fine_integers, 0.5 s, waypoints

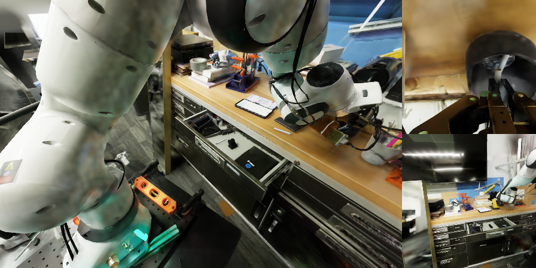R 695 -415 60, 66 -39 -64, 51 86 0, 5. Camera -12 -297 429, 59 48 -65, 62 -79 -3
69523,-41504,6006,6039,22032,-2783,515

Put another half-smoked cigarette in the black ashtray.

69339,-41272,6214,6015,22042,-2802,1733
